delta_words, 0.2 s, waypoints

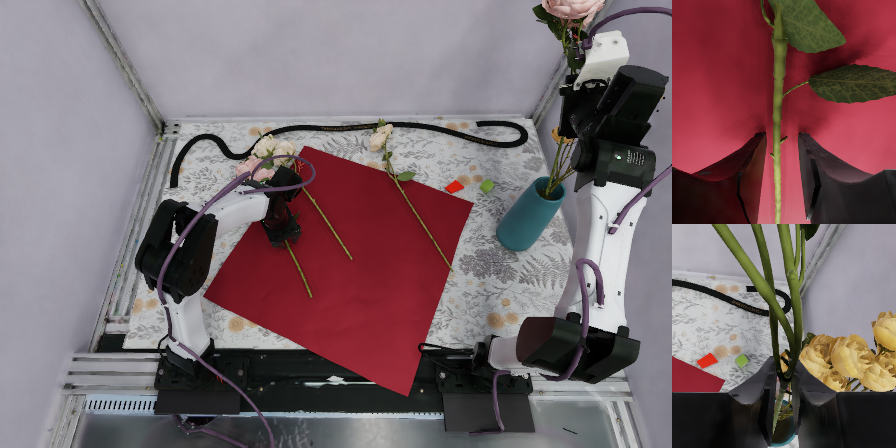R 406 534 542, 15 30 94, 96 -26 -7, 8. L -152 933 486, -4 97 26, 89 -8 44, 26. Camera 950, -2 87 50, 100 3 0

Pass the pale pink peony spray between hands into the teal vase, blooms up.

R right 12 down 2 tipaway 5 cw 4 tipright 1 close 8 L right 2 down 16 near 8 cw 1 close 1
